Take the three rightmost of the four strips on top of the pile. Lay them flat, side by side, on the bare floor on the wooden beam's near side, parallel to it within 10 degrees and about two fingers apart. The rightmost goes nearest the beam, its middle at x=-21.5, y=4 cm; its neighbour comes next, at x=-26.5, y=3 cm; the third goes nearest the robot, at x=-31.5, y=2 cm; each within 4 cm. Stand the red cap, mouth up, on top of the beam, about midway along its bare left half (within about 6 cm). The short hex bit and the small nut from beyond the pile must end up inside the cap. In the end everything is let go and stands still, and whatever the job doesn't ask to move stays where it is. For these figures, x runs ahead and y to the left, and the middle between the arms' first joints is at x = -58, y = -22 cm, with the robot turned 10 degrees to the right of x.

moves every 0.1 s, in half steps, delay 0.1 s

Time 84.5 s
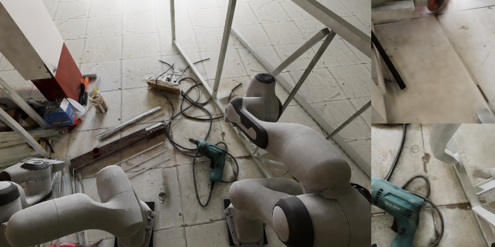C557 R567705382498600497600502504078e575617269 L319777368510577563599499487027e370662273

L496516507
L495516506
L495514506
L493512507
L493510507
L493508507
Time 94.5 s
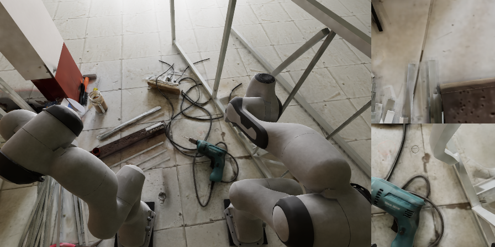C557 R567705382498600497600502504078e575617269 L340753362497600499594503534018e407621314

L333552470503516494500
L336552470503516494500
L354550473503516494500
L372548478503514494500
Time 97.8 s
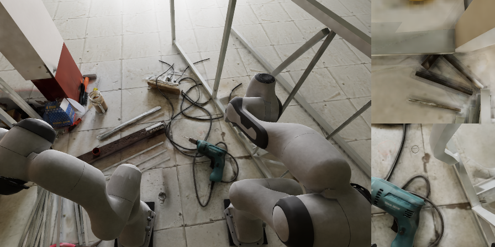C557 R567705382498600497600502504078e575617269 L303762353500600501598500521018e385637313

hold
L496508504510504501510
L495516509518512501510
L490530517538524502506
L486546525555534504500
L479560529567540504500
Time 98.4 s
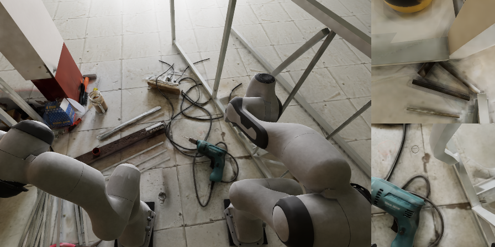C557 R567705382498600497600502504078e575617269 L303762355500599511599498513027e384638309

L475572531572542504500
L472574534555530504500
L469570540540516504500
L468558544524504503500
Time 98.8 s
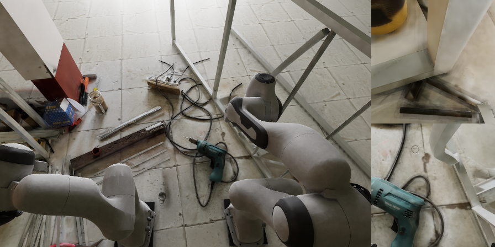C557 R567705382498600497600502504078e575617269 L304769356505592538600498492027e376645294

L471546547514500502500
L475528539509500502500
L474518528506500503500
L474512520506498503500
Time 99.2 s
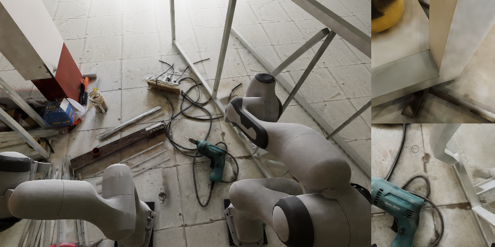C557 R567705382498600497600502504078e575617269 L303775360506590543599499490027e372652292

L474512514506498503500
L475514513506498503500
L478514512506498503500
L481514512
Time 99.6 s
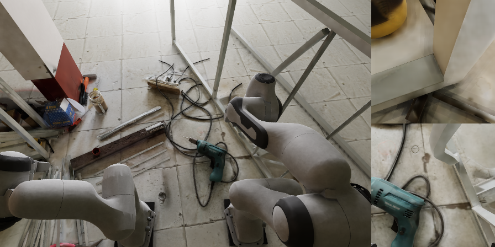C557 R567705382498600497600502504078e575617269 L302775361505590544599499490027e372652292

L486512512
L492508509
L496502504
hold
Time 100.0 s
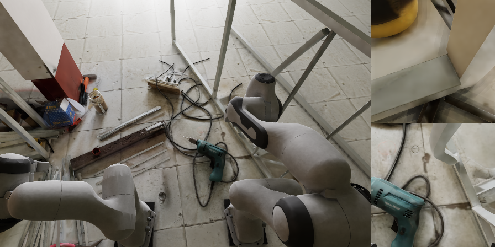C557 R567705382498600497600502504078e575617269 L300777362504589546600500491027e370655292

L503494497
L503494497
L504496496
L504496496
L504496496
L504496496
L504496496
L504496496
L504496496
L504496496
L504496496
L504496496
L506496497
L506498497
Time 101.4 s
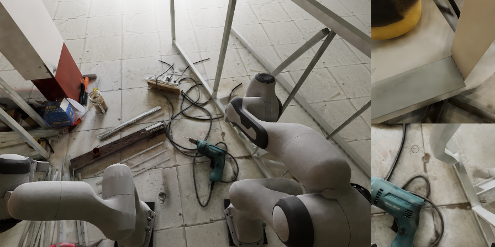C557 R567705382498600497600502504078e575617269 L299777363504589546600500491027e370656292

L504498498
hold
hold
hold
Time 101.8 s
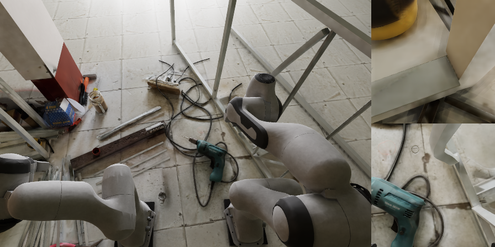C557 R567705382498600497600502504078e575617269 L300776362504589546599501490027e370655292

hold
L497502506
L498502511
L497502516
L494502522
L494502524
L491504527
L487504529
L484504529
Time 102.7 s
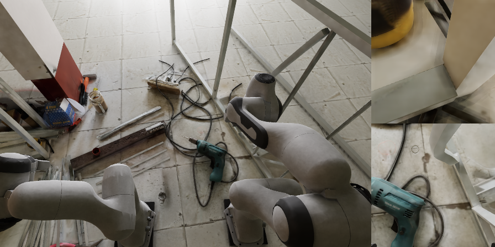C557 R567705382498600497600502504078e575617269 L301776364505589546599500489027e370655292

L483504533
L482504540
L481504545
L480504549
